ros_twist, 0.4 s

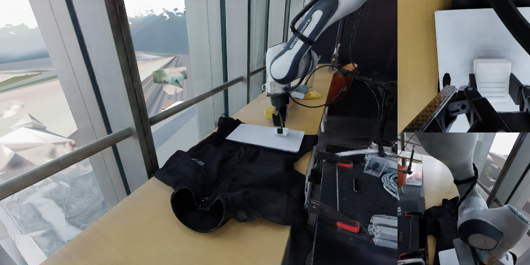R 518 -254 46, -13 0 -99, -2 100 0, 42. Camera 338 575 418, 55 -72 -41, -81 -57 -9

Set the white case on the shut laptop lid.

twist: {linear: {x: 0.000, y: 0.000, z: -0.001}, angular: {x: 0.00, y: 0.00, z: 0.00}}
gripper: {position: 0.001}
